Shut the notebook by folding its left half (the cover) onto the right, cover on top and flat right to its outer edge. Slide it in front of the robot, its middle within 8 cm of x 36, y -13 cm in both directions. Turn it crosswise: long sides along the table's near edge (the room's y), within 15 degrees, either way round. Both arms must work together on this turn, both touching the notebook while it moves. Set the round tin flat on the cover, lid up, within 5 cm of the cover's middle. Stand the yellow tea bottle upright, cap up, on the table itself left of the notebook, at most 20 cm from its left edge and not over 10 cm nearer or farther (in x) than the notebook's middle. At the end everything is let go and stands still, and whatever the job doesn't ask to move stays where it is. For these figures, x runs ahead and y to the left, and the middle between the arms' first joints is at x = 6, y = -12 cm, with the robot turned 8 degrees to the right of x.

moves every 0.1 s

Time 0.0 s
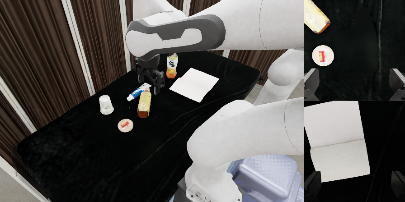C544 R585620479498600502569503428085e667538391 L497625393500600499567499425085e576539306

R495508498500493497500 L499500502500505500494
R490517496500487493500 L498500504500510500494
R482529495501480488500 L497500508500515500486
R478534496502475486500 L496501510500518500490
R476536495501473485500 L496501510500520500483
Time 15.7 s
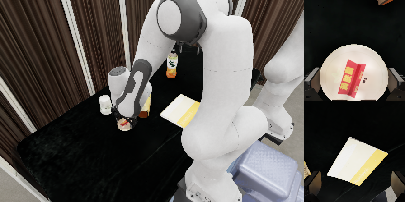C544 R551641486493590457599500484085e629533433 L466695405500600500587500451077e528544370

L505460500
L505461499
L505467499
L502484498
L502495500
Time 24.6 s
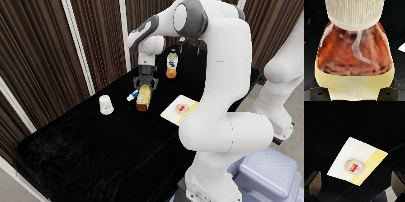C544 R551641486493590457599500484085e629533433 L491678439496581442598492482049e542556391

L508492479517514482490
L509493478519516480490
L509493479519516481490
L510493481519516481490
L511493481519517480490
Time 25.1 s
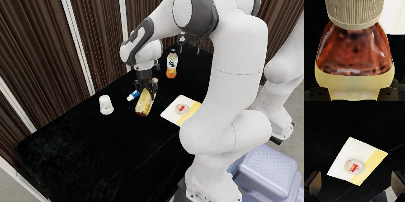C544 R551641486493590457599500484085e629533433 L495674428514594469580471447049e538540369

L511493480519516480490
L510493481519516480490
L510493482519516480490
L510494482519516480490
L510495481519516480490
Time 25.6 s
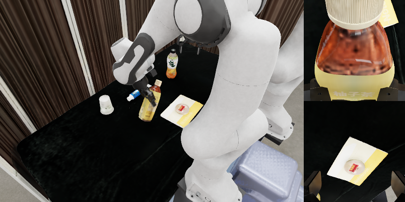C544 R551641486493590457599500484085e629533433 L500670417543590491546470416049e535536356

L509496481519516480490
L508498481519516480490
L508500482518516480490
L507504483517515481490
L507504483517515481490
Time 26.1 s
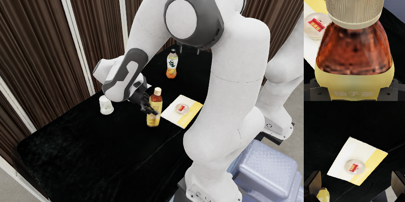C544 R551641486493590457599500484085e629533433 L506670406571570500509491401049e529538358

L504509489512510487490
L501513495506505493490
L500512502503502498490
L502508503
L499505502
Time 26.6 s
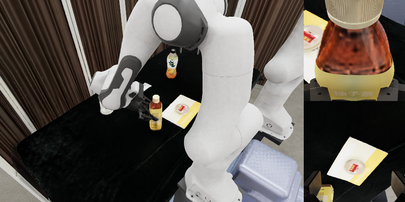C544 R551641486493590457599500484085e629533433 L507675403578563500500500400049e523542364

L499504502
L500503502500499500537
L500502502500499500537
L499501502500499500537
L499501501500499500528
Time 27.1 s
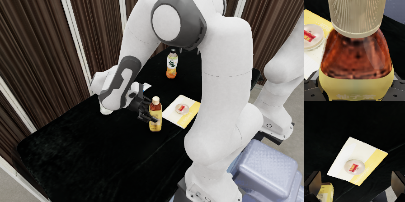C544 R551641486493590457599500484085e629533433 L506676403578563500500500400071e522543364

L499502501500499500519
L500502500500499500510
L500502501
hold
hold
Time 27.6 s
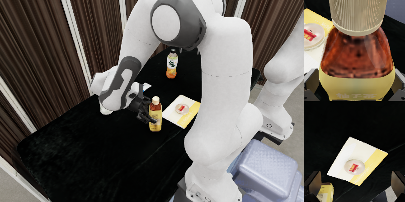C544 R551641486493590457599500484085e629533433 L506676403578563501501500400085e522543364

L494495500
L487490500
L475479499
L468472498
L462467498
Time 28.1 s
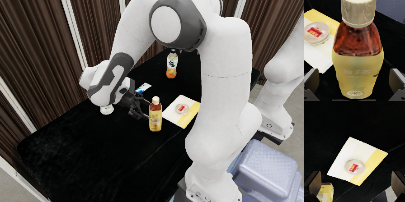C544 R551641486493590457599500484085e629533433 L495668404578563502502500400085e521543363

L461466498
L468473498
L475479498
L489491499
L497497499
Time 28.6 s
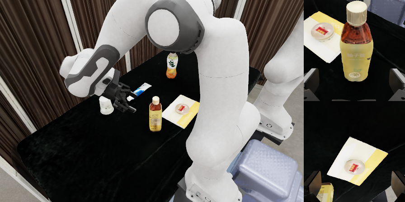C544 R551641486493590457599500484085e629533433 L483657403578563502502500400085e518544361

L501501499
hold
hold
hold
hold
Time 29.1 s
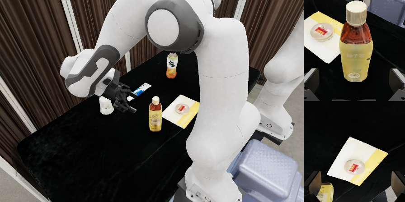C544 R551641486493590457599500484085e629533433 L483657403578563501502500400085e518544362

hold
hold
hold
hold
hold
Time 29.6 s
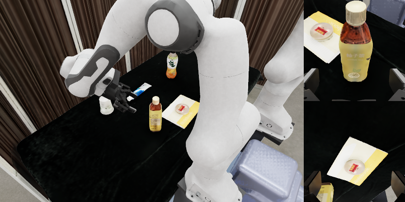C544 R551641486493590457599500484085e629533433 L483657403578563501501500400085e518544362

hold
hold
hold
hold
hold
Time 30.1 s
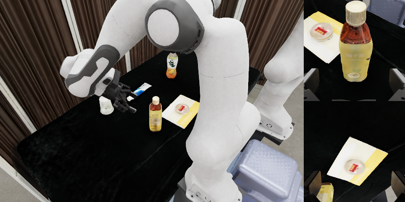C544 R551641486493590457599500484085e629533433 L483657403578563501501500400085e518544362

done
